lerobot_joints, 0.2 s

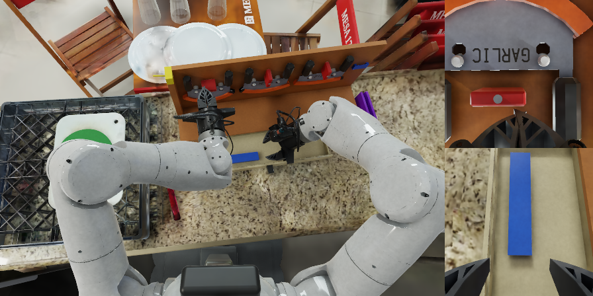R joints 45 -66 -85 -93 83 -21 49, 411 -163 95, -8 51 -85, 99 15 0, 49. L joints -34 -82 44 -112 49 42 -78, 550 46 233, 96 15 -21, -16 99 0, 0. Camera 137 4 974, 30 -1 -95, 0 -100 1
{"right_j1.pos": 45.0, "right_j2.pos": -66.1, "right_j3.pos": -84.9, "right_j4.pos": -93.4, "right_j5.pos": 83.0, "right_j6.pos": -21.0, "right_j7.pos": 48.8, "right_grip.pos": 54, "left_j1.pos": -33.5, "left_j2.pos": -82.1, "left_j3.pos": 43.6, "left_j4.pos": -111.8, "left_j5.pos": 48.7, "left_j6.pos": 42.3, "left_j7.pos": -78.3, "left_grip.pos": 0}

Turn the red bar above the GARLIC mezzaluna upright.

{"right_j1.pos": 45.0, "right_j2.pos": -66.1, "right_j3.pos": -84.9, "right_j4.pos": -93.4, "right_j5.pos": 83.0, "right_j6.pos": -21.0, "right_j7.pos": 48.8, "right_grip.pos": 56, "left_j1.pos": -32.5, "left_j2.pos": -82.4, "left_j3.pos": 44.5, "left_j4.pos": -111.5, "left_j5.pos": 49.5, "left_j6.pos": 43.3, "left_j7.pos": -78.3, "left_grip.pos": 0}
